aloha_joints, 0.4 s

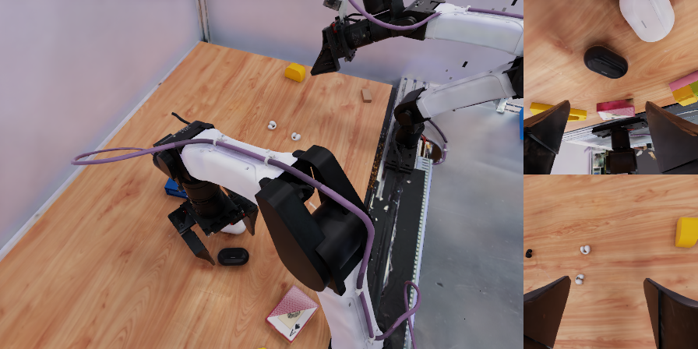R joints -16 46 37 -23 -18 3, 271 -332 177, 86 6 -51, -5 -98 -21, 92. L joints -22 115 92 -72 3 8, 299 179 83, -11 -2 -99, -49 -87 7, 91. Camera 128 441 700, 22 -57 -79, -93 -37 0
[-0.384, 2.011, 1.613, -1.261, 0.054, 0.140, 0.99, -0.287, 0.805, 0.648, -0.405, -0.319, 0.052, 1.00]

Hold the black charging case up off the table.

[-0.500, 1.933, 1.448, -1.084, -0.011, 0.618, 0.99, -0.287, 0.805, 0.648, -0.405, -0.319, 0.052, 1.00]
